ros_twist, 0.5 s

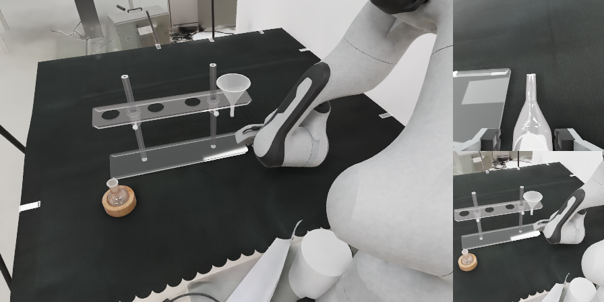R 515 -40 27, 50 21 -84, 3 -97 -23, 46. Camera -79 302 657, 66 -26 -71, -34 -94 3

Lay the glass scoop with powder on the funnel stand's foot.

twist: {linear: {x: 0.000, y: -0.001, z: 0.000}, angular: {x: 0.01, y: -0.01, z: 0.00}}
gripper: {position: 0.046}
